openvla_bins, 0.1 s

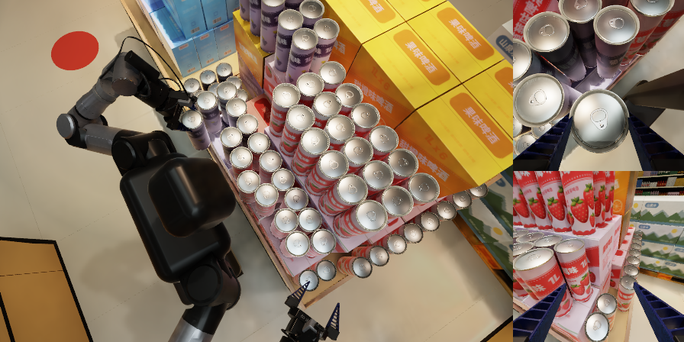R 202 377 846, 56 -69 46, 81 56 -17, 103. L -233 -185 1021, 55 36 75, -22 93 -28, 78. Camera 1145, 0 -28 -96

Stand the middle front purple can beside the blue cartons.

128 128 128 128 128 128 255 124 126 129 128 127 125 164
